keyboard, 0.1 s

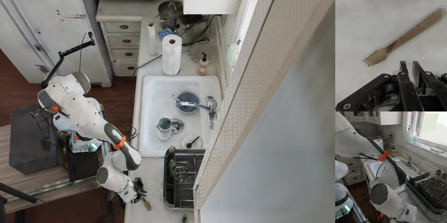R -130 1346 292, 45 89 -4, 13 -2 99, 11. Camera 1399, 0 86 52, 100 0 0

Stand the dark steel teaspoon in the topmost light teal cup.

> f2 s2
